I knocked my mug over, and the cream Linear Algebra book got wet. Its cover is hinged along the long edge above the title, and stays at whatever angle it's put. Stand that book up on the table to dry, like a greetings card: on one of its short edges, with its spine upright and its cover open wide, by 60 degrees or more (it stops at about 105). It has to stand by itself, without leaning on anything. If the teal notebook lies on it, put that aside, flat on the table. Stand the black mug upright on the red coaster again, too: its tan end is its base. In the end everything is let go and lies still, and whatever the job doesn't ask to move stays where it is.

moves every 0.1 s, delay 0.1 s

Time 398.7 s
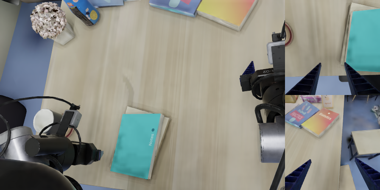C563 R514682323497558581600500504103e511647203 L389695274500598518599503485056e333613234

L528501483492502501500e521525516
L528501479492503500500
L525502476494502500500
L520503474495501500500
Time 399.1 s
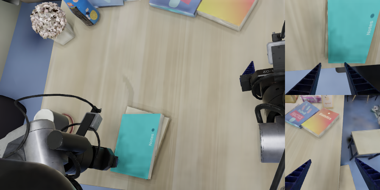C563 R514682323497558581600500504103e511647203 L400695268501600508598501481056e341623240

L517503475495502500500e508505511
L512502483497501500500e505499515
L507506488
L503510489
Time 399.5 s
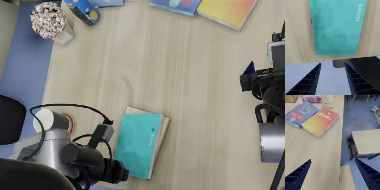C563 R514682323497558581600500504103e511647203 L407696258501600502598500480056e345626244

L502510489498501501500
L501508491e500496508
L501507494e498494511
L499506496
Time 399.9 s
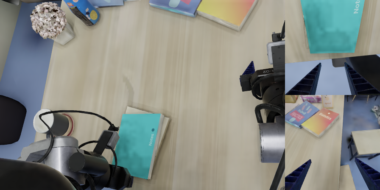C563 R514682323497558581600500504103e511647203 L409699255501600501598500479056e346627244

L499506495
L499505496
L500505494e499497505
L500505495e499496508
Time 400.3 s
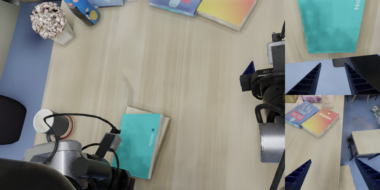C563 R514682323497558581600500504103e511647203 L409701254500600501598500479056e346627245

L498503498
L498501500
L498501500
L498501500
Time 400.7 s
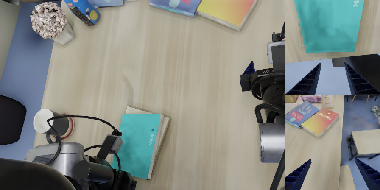C563 R514682323497558581600500504103e511647203 L409702252500600501598500479056e346626247

hold
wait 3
L500512504499499500500
L500525509
L503519513500497500500
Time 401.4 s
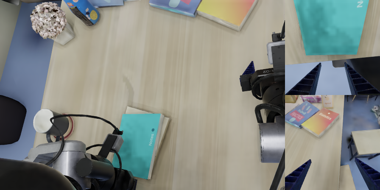C563 R514682323497558581600500504103e511647203 L409706254500600500598500480056e347626247

L506507515500495500500
L514501523500491499500
L518500530501486500500
L520499534501485500500
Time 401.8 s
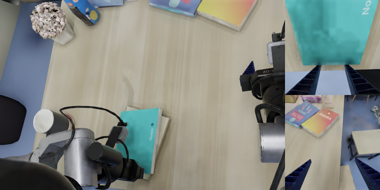C563 R514682323497558581600500504103e511647203 L413709261500600499600500490056e351629249

L520499532501485500500
L517499533501485500500
L516500532500485500500
L512500535501484500500
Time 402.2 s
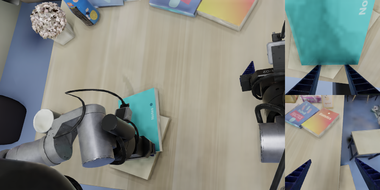C563 R514682323497558581600500504103e511647203 L421709273500600499599500513056e360632255

L510499535501485500500e515497518
L509499536500485500500e515495519
L510499537501485500500
L507500536501484500500
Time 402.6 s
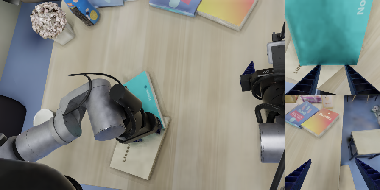C563 R514682323497558581600500504103e511647203 L425709287500600499594501535056e367632261

L504500536501485500500
L501499536500485500500
L500499536500485499500
L499499536501484499500
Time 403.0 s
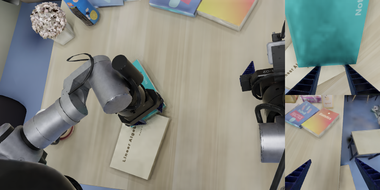C563 R514682323497558581600500504103e511647203 L427709300500600500585501552056e373631266

L499500536500484500500
L499507526500489500500
L498513516500493500500
L494510515500492500500
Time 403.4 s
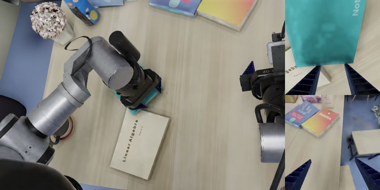C563 R514682323497558581600500504103e511647203 L427711314500600500572500569056e380628271

L492502523500490500500
L491499526500489500500
L492499525500488500500
L491500524500488500500
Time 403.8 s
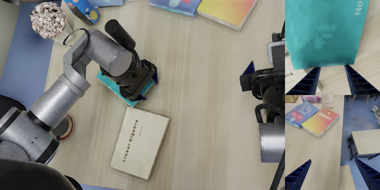C563 R514682323497558581600500504103e511647203 L423713323500600500561500579056e385626274

L492500524500489500500
L497485513500493500500
L503469502
L493464499502505501500
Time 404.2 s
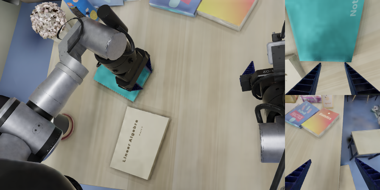C563 R514682323497558581600500504103e511647203 L421708330499600499550501587056e387622277

L478466498504509503500
L470474498504509503500
L473481498504509503500
L472485498503508503500
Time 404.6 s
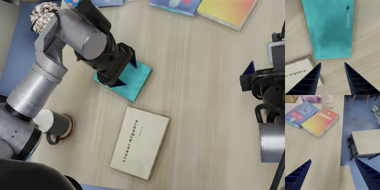C563 R514682323497558581600500504103e511647203 L413697330496600504558499581056e376621276

L472484498503508503500
L470483499504508504500
L471484499503509504500
L471485498503509503500e472485493
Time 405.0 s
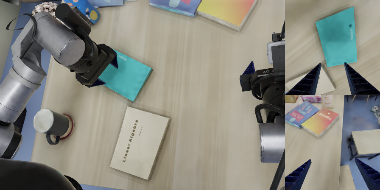C563 R514682323497558581600500504103e511647203 L399689329491599510569499573056e364617273

L471484499504508503500e471482492
L473486498503508504500
L485492498502505502500
L488494499502504501500
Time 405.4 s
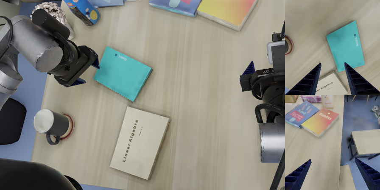C563 R514682323497558581600500504103e511647203 L387683329487598516576499565056e353612270

L487492499501505501500
L487492500501504501500
L490494500502503501500
L492496499e491489498
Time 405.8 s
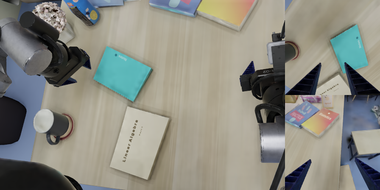C563 R514682323497558581600500504103e511647203 L381680329486597519580500560056e349609268

L494496500501502501500e492488499
L495496501501503501500
L497497500
L496498499500501501500
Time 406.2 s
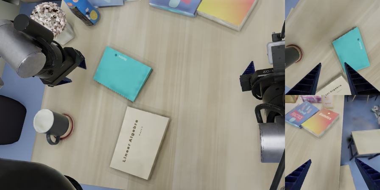C563 R514682323497558581600500504103e511647203 L378679329486597520581500558056e346606268

L496497500501502501500
L496497500
L498499500
hold
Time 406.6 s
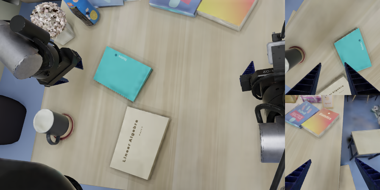C563 R514682323497558581600500504103e511647203 L376678329485597521582500557056e345605267

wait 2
R497499502e501500501
R487495506502499503500e503500503
R474489511503496506500e505500507
R461484514504495509500e508500511
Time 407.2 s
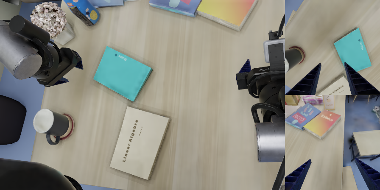C563 R510681324494557582600503505103e512647204 L377678329485597521582500557056e345605267

R450479515505494512500e511499514
R439478513504492514500e512498517
R432477509503491515500e514497520
R425477502501489516500e515496522
